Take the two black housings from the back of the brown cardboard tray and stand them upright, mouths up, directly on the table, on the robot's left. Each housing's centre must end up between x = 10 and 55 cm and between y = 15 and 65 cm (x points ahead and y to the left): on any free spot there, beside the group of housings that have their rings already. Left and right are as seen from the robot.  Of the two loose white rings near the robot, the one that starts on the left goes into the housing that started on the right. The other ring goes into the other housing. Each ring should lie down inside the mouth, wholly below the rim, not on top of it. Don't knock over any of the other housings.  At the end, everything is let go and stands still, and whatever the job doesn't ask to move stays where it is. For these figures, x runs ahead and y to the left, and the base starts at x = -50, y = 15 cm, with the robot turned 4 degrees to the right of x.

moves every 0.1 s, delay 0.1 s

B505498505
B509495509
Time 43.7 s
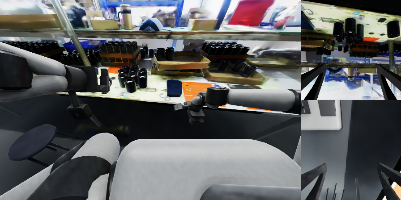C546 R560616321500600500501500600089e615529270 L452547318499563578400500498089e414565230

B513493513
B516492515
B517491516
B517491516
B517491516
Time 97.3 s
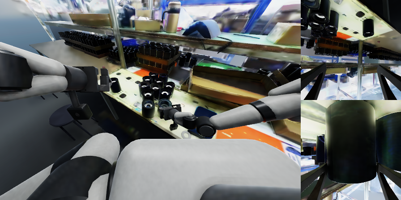C546 R524610339475548584404499472086e603528283 L451546316497563578400500497089e414564228

R504501506
R504503506
R502502505
R504501506
R505501506
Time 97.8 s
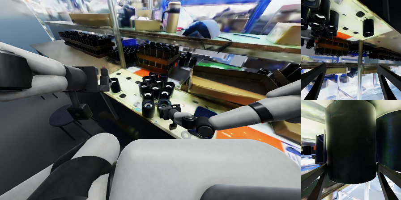C546 R524610339475547585404498473085e603530283 L451546316498563578400500497089e414564228

R505501506
R505501506
R505501506
R505501506
R505501505
R505501505
R505501506
R505501506
R505501505
R505501505
R505501505
R505501505501501499514
R505501504501501499505
R505501505501501499505
R502498503
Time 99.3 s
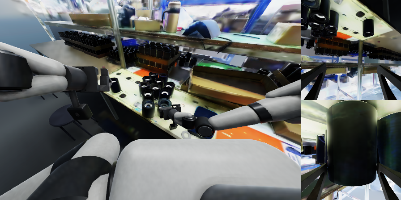C546 R525611340476546585404500473088e603530283 L451546316498563578400500497089e414564228

R499497502
R499497501
R500498501
R501497496
R502496490
R505494479499500500500
R508491472498500500500
R514492473492500498500
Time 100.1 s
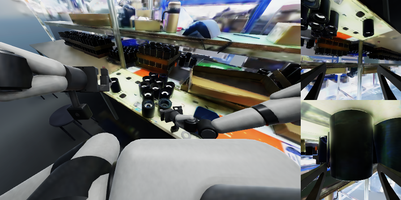C546 R527610332476549584404500473089e605527279 L451546316498563578400500497089e414564228

R519495476486500497500
R519496480483499496460
R519498481482500496460e511477465
R518498482483500496460e509482468
R518497485483500497460
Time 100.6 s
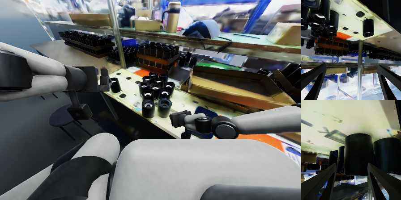C546 R537610321484573566403501474039e609516266 L451546316498563578400500497089e414564228

R518499482482499497461
R516496486483499497476
R516497484483500497500
R516498483483500497500
R517499483482500497500
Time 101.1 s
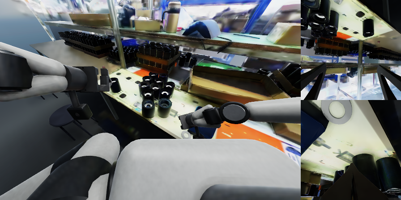C546 R546611310490593537404501473000e610509258 L451546316498563578400500497089e414564228

R518500486483500496500
R510499493491500498500
R506504494492499498500e494495509
R505508492490499498500e493497514
R505509492489499498500
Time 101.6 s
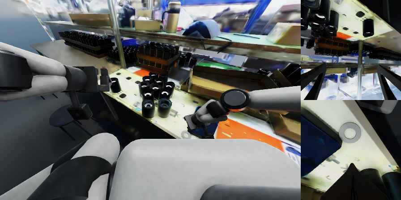C546 R554613305498599516403502475000e609507259 L451546316498563578400500497089e414564228

R500505494492499500500
R500505498495500500500
R499506498496500500500
R499507497496499500500
R498506498497499500500
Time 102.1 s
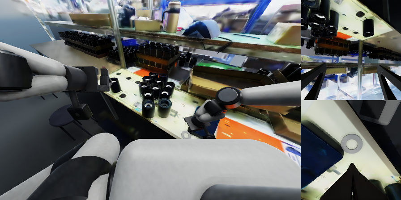C546 R555616302499600505403500474000e608508264 L451546316498563578400500497089e414564228

R498505499497500500500
R499505498497500500500
R500505499497500499500
R500503500
R499501501
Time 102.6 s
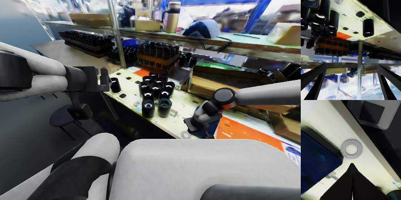C546 R555619301500600500403500474000e607510267 L451546316498563578400500497089e414564228

hold
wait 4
R499511501
R500522500
R500526498
R500522497
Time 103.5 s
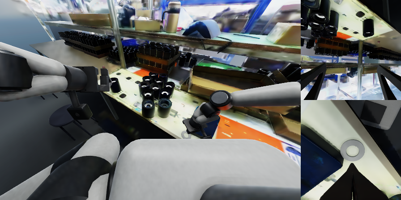C546 R556624303501600501403502474000e607512270 L451546316498563578400500497089e414564228

R499519496
R498513497
R498511496
R499510497
R499509497
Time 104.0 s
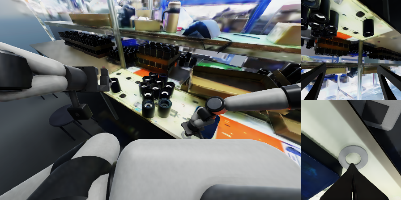C546 R556631302502600501403502474000e607516274 L451546316498563578400500497089e414564228

R499508497
R498506498
R499507497
R499507497
R499507497
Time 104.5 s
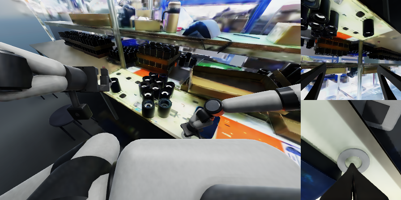C546 R556634302502600501403502474000e606518275 L451546316498563578400500497089e414564228

R499505497
R499503498
R499502498
R499501498
R499501498
R499501498
R499501498
R499501498
R499501498
R499501498
R499501498
R499501498
R499501498
R499501498
R499501498
R499500498
R499500498500499501528
R499500498500499501528
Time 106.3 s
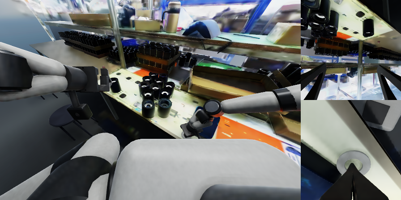C546 R556634302501600501404502474005e606519276 L451546316498563578400500497089e414564228

R499500498500500501522
R499500498500500501510
R500500499500500500510
R500500499500500500510
R499490499500500500510
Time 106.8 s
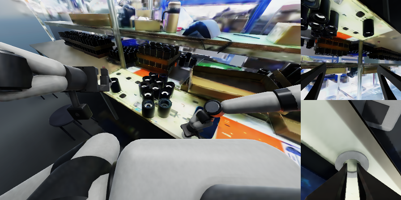C546 R556634302501600501404501474017e606518275 L451546316498563578400500497089e414564228

R498479499500500500510
R495464499500500500510
R497455503501500499510
R497449505502500499510
R496446508503500499510
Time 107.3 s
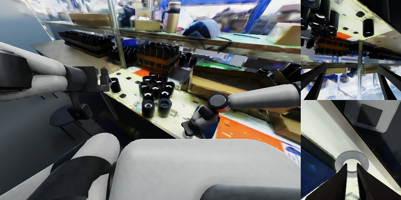C546 R552619299498600498404498473017e606511269 L451546316498563578400500497089e414564228

R493449512504500499510
R490452517506500499510
R487461522507499500510
R487470523508499501510
R486479525508499500510
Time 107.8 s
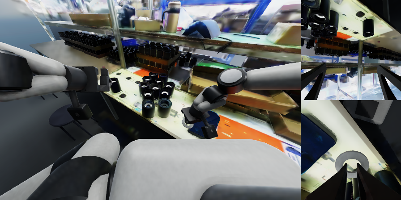C546 R547599307496600506403498474017e605502262 L451546316498563578400500497089e414564228

R485483527509500500510
R482488531510499501510
R484492531510500501510
R483494533510500501510
R482496532509499502510
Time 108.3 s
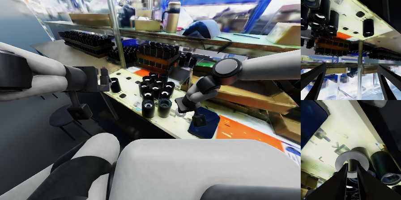C546 R538594320494597522403500474017e603501267 L451546316498563578400500497089e414564228

R482497532509499502510
R482497531510499502510
R480496530510499502510
R481496529508499502510
R488496520505499502510
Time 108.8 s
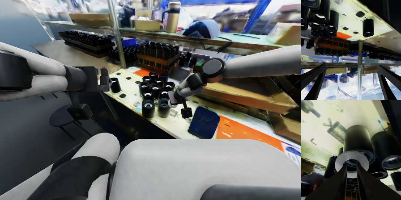C546 R530593335491593536403501474017e600504275 L451546316498563578400500497089e414564228

R490497516505500501510
R490498516505500501510
R490497517506499501510
R492497515505499501510
R494497510503500501510
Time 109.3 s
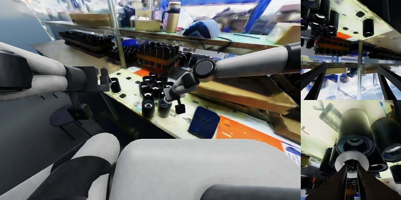C546 R526593342489590543404501474017e598506279 L451546316498563578400500497089e414564228

R495499507502500501510
R496501506502500500510
R497503506502500500510
R497503505501500500510
R498503505501500500510
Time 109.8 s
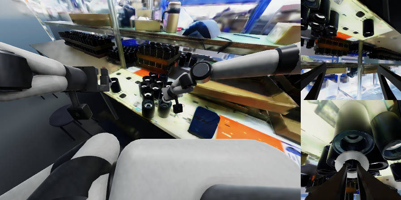C546 R525594344488589545403500474017e597507281 L451546316498563578400500497089e414564228

R498503505501500500510
R498502504501499500510
R499500503501499500510
R499499502501500500510
R499499502501500500510
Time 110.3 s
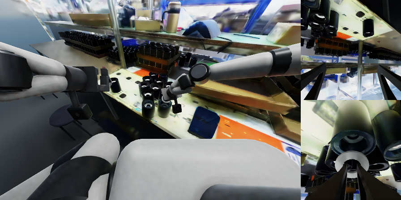C546 R524595345488588546404500474017e596508283 L451546316498563578400500497089e414564228

R500499501501500500510
R500499500500500500510
R500499500500500500510
R500500500500500500510
R498507499500500500510
R497515497500500499510
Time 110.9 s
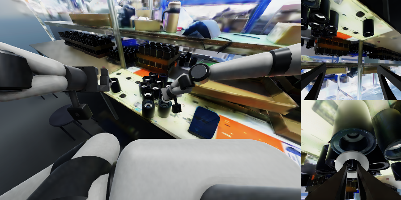C546 R524596345488588546403500474017e596509283 L451546316498563578400500497089e414564228

R498513496500500499510
R499513496499500500510
R500511499500500500510
R499510498500500499510
R501510498500500499510
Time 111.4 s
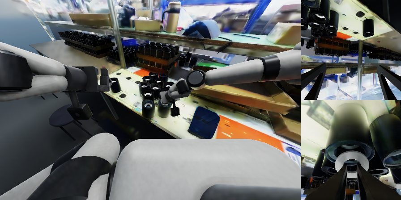C546 R522602343487588545404500473017e596511285 L451546316498563578400500497089e414564228

R501508500501500500510
R503509498500500499509
R502508497499500499509
R501506499500500500509
R501508499499500500509
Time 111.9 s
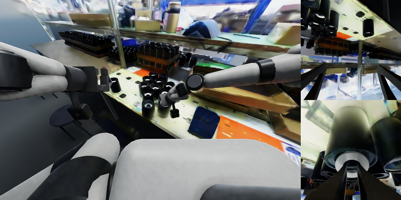C546 R523604344487587547404500473018e596513286 L451546316498563578400500497089e414564228

R502510497499500499509
R501510498499500499509
R500505499500500499509
R500502500500500500509
R500501499500500500509
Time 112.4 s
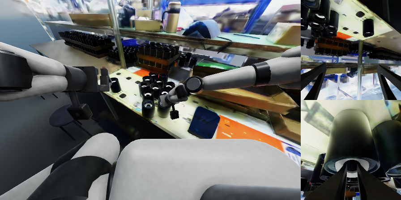C546 R523607343487588546404500473018e596514287 L451546316498563578400500497089e414564228

R501501499500500500509
R501501500500500499509
R502501500500501499509
R500501499500500500509
R500503499495500499509
R500504500490500497509
R499505502487500497509
R497503504487500497509
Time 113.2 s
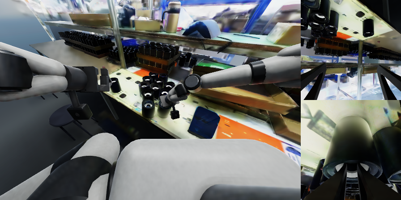C546 R523609343490593535404500473018e594515289 L451546316498563578400500497089e414564228

R498503502491500497509
R498503501492500497509
R499504501490500497509
R499503503491501497509
R498503501491500498509
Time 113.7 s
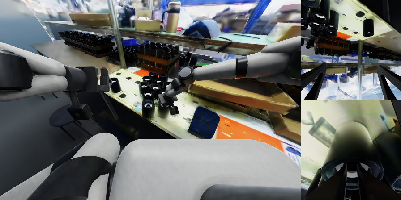C546 R523611343495598519404500474018e588517294 L451546316498563578400500497089e414564228

R498503501491500498509
R499501502495500498496
hold
hold
hold
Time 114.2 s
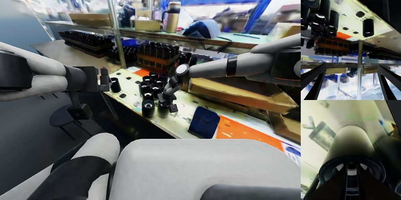C546 R523612343497599511404500473015e585518297 L451546316498563578400500497089e414564228

R500499501
R499499502
hold
hold
hold
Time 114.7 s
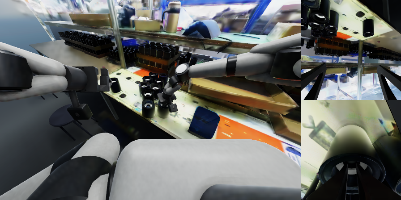C546 R523612343497599511404500473015e585517297 L451546316498563578400500497089e414564228

hold
R500490500
R500480500
R501466501
R500455502
R503455500500500499500
R504460498498500499500
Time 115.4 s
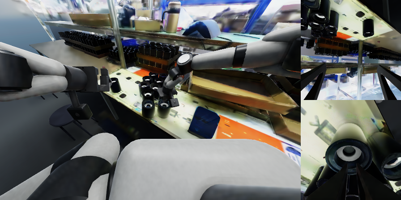C546 R522597342497600508404500473015e585511294 L451546316498563578400500497089e414564228

R504465496496500499540
R505467497496501498540
R505472497497501498540
R503476497497500499540
R502487499498500499530
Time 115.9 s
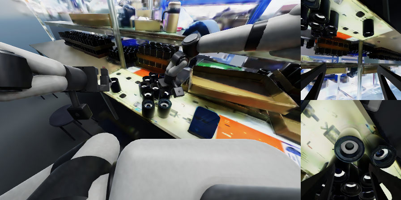C546 R523583339499600499404499472075e583504291 L451546316498563578400500497089e414564228

R502495502501501499514
hold
hold
hold
hold
hold
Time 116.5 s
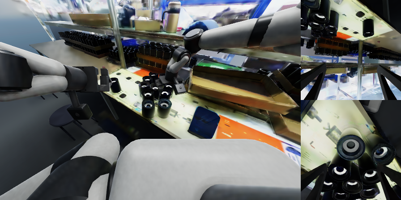C546 R524581340500600500404500473089e583502290 L451546316498563578400500497089e414564228

hold
hold
hold
hold
hold
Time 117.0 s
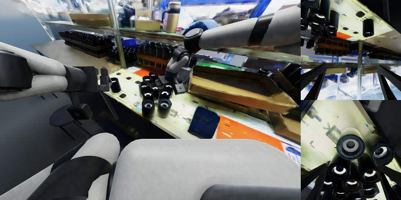C546 R524581340500600500404500473089e583502290 L451546316498563578400500497089e414564228

hold
hold
hold
hold
hold
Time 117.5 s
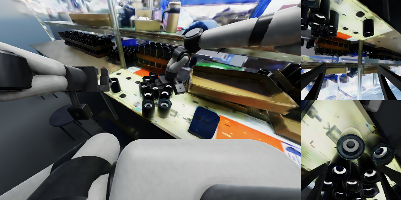C546 R524581340500600501404500473089e583502290 L451546316498563578400500497089e414564228

hold
hold
hold
hold
hold
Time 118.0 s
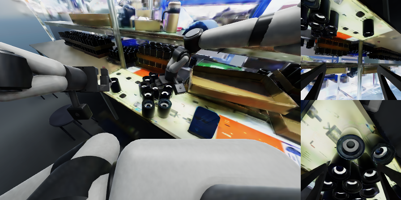C546 R524581340500600501404500473089e583502290 L451546316498563578400500497089e414564228

done
